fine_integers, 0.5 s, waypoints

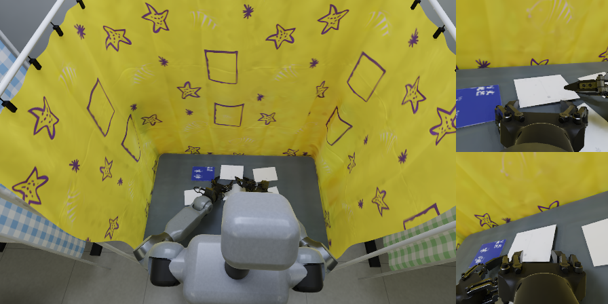R 567 -21 32, 68 50 -53, 23 -84 -50, 60. L 565 61 12, 80 -38 -46, -35 -92 15, 89. Camera -106 15 1444, 52 2 -86, 4 -100 -1
56687,-2114,3154,-23401,-46,-10368,5991,56468,6126,1219,24280,-3383,14159,8872

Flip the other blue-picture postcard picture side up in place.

56913,-1770,4065,-23185,-57,-10457,5988,56497,6164,1214,24279,-3383,14159,8913
